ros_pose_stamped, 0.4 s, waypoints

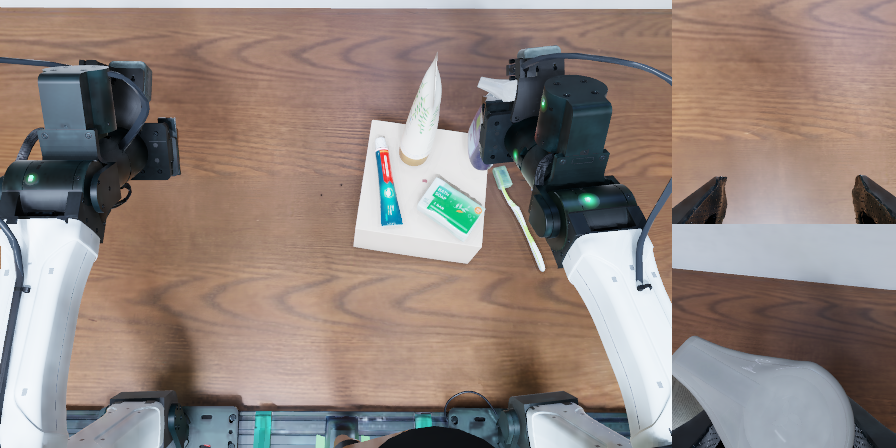R 406 -202 259, 84 10 -54, 13 -99 0, 43. L 358 251 253, 64 -1 -77, 0 -100 1, 60. Camera 19 13 895, 33 0 -94, 1 -100 0
right_pose: {position: {x: 0.4063, y: -0.2021, z: 0.2589}, orientation: {x: -0.876, y: -0.056, z: -0.479, w: 0.028}}
right_gripper: {position: 0.0428}
left_pose: {position: {x: 0.3576, y: 0.2511, z: 0.2531}, orientation: {x: 0.941, y: 0.000, z: 0.339, w: 0.006}}
left_gripper: {position: 0.0604}

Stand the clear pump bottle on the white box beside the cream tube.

right_pose: {position: {x: 0.4004, y: -0.1856, z: 0.2141}, orientation: {x: -0.886, y: -0.074, z: -0.455, w: 0.036}}
right_gripper: {position: 0.0000}
left_pose: {position: {x: 0.3573, y: 0.2508, z: 0.2530}, orientation: {x: 0.941, y: 0.000, z: 0.339, w: 0.006}}
left_gripper: {position: 0.0596}
